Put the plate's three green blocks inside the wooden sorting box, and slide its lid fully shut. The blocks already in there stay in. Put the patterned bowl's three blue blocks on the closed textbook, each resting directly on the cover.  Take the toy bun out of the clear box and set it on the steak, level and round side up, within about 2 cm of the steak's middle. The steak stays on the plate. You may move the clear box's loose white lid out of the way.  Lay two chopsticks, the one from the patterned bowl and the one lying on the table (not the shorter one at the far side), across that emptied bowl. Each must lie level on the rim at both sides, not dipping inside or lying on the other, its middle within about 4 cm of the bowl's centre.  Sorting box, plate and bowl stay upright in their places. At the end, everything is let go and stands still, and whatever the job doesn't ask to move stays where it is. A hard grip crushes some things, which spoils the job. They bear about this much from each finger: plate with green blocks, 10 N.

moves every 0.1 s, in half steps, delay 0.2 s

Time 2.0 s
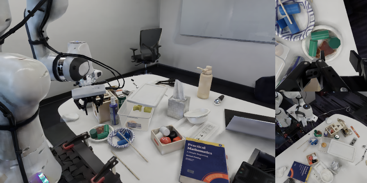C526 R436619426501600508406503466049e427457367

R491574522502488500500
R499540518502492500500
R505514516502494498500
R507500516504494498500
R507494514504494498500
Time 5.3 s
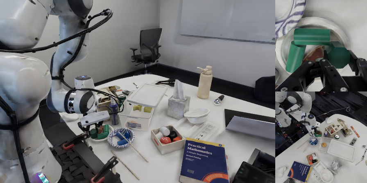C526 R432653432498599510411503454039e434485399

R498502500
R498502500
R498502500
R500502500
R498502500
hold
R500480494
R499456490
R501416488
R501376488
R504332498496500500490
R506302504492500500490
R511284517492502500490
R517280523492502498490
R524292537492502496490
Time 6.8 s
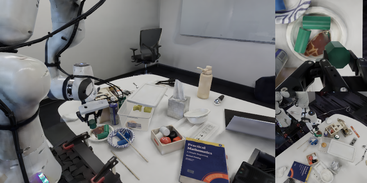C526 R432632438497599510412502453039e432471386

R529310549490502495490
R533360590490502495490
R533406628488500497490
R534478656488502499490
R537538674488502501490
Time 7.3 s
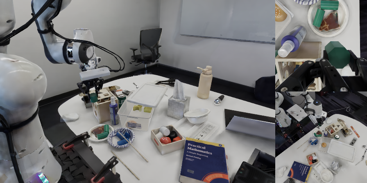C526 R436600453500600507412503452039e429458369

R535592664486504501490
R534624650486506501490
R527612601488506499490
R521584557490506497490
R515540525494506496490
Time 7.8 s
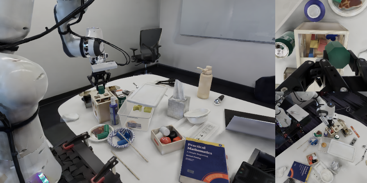C526 R441612480498600503413500450039e435469385

R513504509496506494490
R512482503498506494490
R512476499498506494490
R512478497496506494490
R512480493496506494490
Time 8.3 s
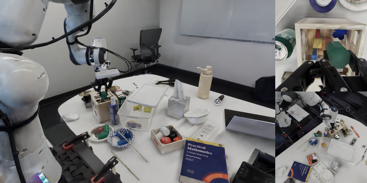C526 R441619484498600502414499450039e437478394

R510480493496506496490
R508484492
R504486492
R502492494
R500498494
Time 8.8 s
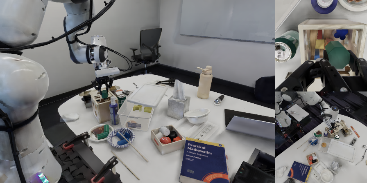C526 R443617484500600500412500452039e437478393

R498502494
R498504494
R498502496
hold
hold
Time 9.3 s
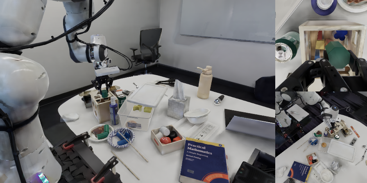C526 R443617483500600499412500453039e437477393

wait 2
R504520506
R509542510502498500490
R511564509
R511584509502496500490
R507592512
R505592514
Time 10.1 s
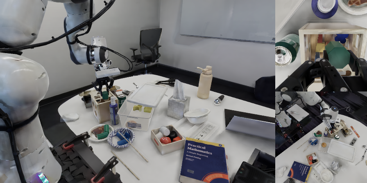C526 R444621482501600499412500452039e437479394

R503588520
R501586524
R501578520
R501570514
R501556514
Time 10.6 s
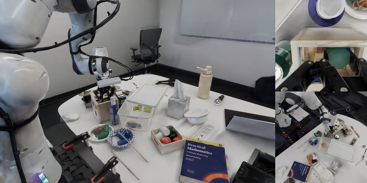C526 R444634480500600498413499451039e439486399

R501542516
R501530520504500500514
R503524520504500500507
R501520520504502500507
R501520518
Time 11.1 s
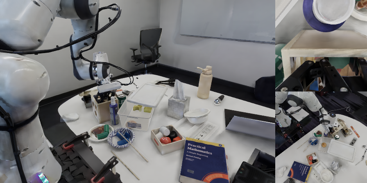C526 R444639480501600498413500450045e439490401

R499522516
R499522516
R501520514
R501514512
R500508508
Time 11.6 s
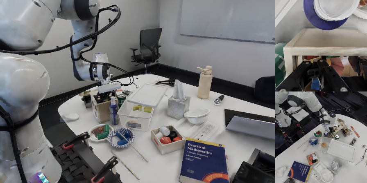C526 R444641481500600500413500451045e439491402

R500502504
hold
hold
hold
hold
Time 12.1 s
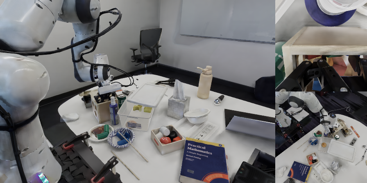C526 R444642482500600500413500451045e439491402

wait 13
R500474492
R497452484
R497414480
R493386472
R488366469
R480358467494500504500
R457394438496510502492
R435434409498518500492
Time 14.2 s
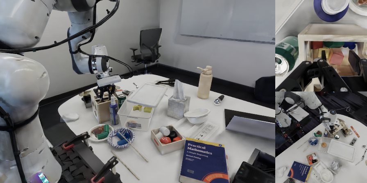C526 R445625482503600502413503451045e437481396

R441478365498528498495
R457504336502534494500
R498546344503536490500
R529578358505536488500
R540602388506530492500
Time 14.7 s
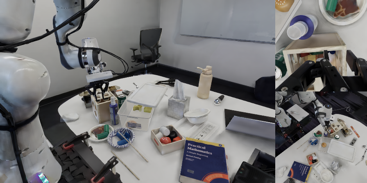C526 R439620463506600501406506465037e432471388

R543618412504526494500
R531602440504518496500
R518584459502512496500
R505552482502506498500
R498528496
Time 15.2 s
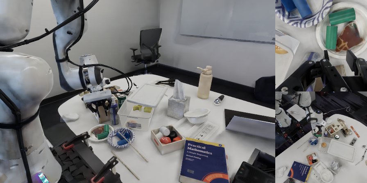C526 R447637445512599502402512481037e429473391

R498512504
R500506506
R500506504
R500506504
R498506502
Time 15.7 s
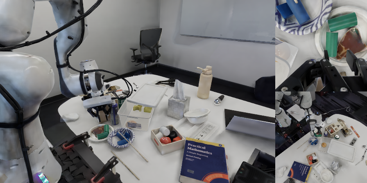C526 R447639444512599502402512482037e428477394

R500506502
R500506502
R502504504
R502502504
hold
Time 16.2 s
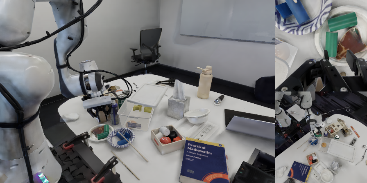C526 R446640444512599502402512482037e428477395

hold
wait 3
R504524502
R508546508
R510572507
R513588509
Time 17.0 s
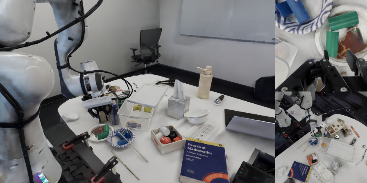C526 R447642444512599502402512482037e428480397

R510588503
R508582500
R504556502
R502532504
R500512508
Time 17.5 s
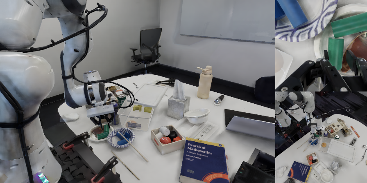C526 R448656443512599502402512482037e429489403

R500504508
R498504504
R498504502
R498504502500502500462
R498504502500502500462
